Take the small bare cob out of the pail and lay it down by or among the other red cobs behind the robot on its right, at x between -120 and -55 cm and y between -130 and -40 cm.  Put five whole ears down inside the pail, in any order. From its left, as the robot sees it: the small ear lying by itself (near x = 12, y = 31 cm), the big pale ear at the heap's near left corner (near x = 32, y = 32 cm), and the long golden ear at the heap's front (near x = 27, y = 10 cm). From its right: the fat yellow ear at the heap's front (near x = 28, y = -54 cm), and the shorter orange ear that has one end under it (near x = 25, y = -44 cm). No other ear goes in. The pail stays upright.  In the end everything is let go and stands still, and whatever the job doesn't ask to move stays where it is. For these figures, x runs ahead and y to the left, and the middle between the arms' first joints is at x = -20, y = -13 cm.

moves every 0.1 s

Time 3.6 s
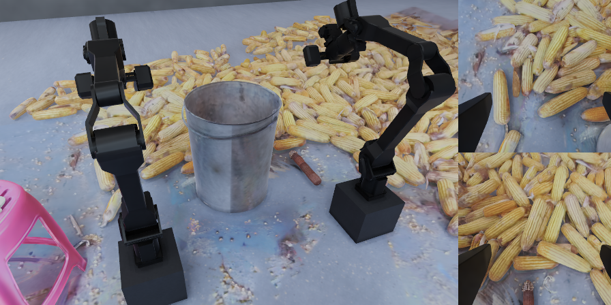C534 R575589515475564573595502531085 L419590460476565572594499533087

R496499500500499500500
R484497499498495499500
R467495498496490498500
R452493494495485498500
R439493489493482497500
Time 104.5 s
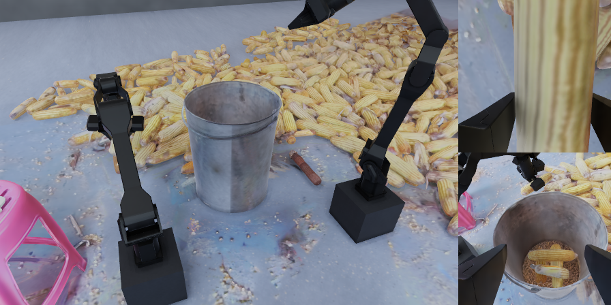C534 R538546457422559522536513592061 L400649497484596522599514510048

L592397529513543519490
L603390515514545521490
L607385497516545522490
L607386477518544522490
L599389459519542522490
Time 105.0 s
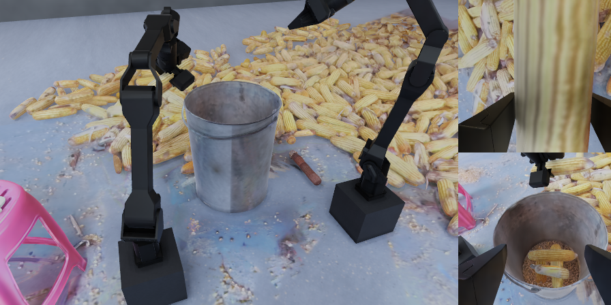C534 R538546457422559522536513592061 L451593500484578560568553449048

L587397444519539521490
L570406435519535518490
L553419432519530516490
L537433434517525513490
L524448443514520510490
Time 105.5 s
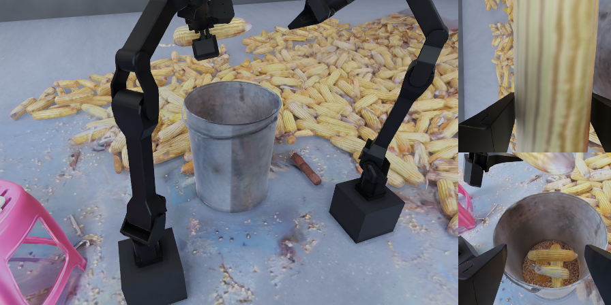C534 R538546457422559522536513592061 L483550470506554584516582446048

L513463457511514507490
L506479475507508504490
L502493490503503502490
L500498498
hold
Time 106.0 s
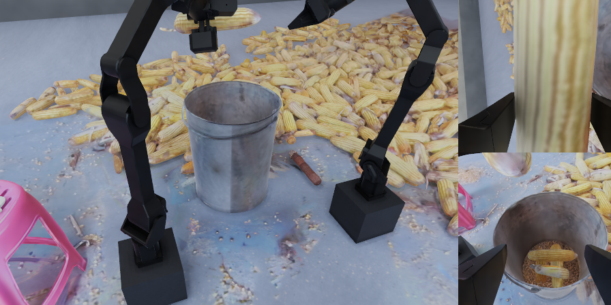C534 R538546457422559522536513592061 L486542461513547587506587452048

hold
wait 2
L505510506497501503490
L517538521490503510490
L530576536481506520490
L539614542473509528490
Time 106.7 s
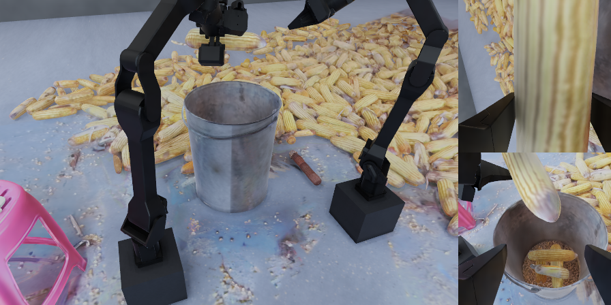C534 R538546457422559522536513592061 L491556468509559580494581441048

L537640536468512532490
L528650521466514533490
L516646504466515531490
L504630490468514527490
L497599484474511521490
